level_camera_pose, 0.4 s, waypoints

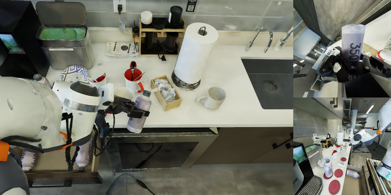R 23 676 400, 85 51 14, -42 50 76, 65. Camera 1047, 4 82 56, 100 -5 0
R506669350585551514458550576065

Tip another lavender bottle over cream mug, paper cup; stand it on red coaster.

R541664359596527512479532592025
